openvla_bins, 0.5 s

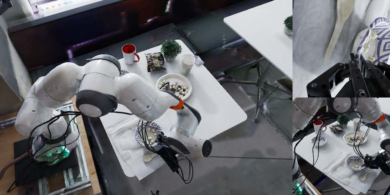R 61 228 1170, -51 8 86, -57 -78 -27, 11. Camera 1115, 0 -58 -82

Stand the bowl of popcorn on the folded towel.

128 129 128 128 128 128 35
